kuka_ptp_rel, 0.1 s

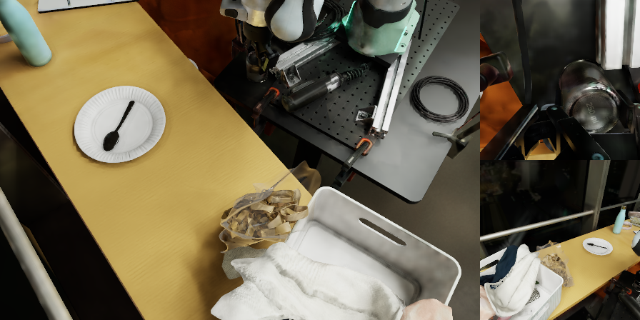R joints -3 10 -22 -166 47 175 -51, 248 -194 51, 1 0 -100, 35 94 0, 55. Camera 851 221 919, -36 -28 -89, -61 79 0

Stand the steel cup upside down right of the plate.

PTP_REL {A1 7.64, A2 -3.87, A3 -11.81, A4 -1.99, A5 -16.20, A6 -1.20, A7 11.76}
GRIP(14.6)
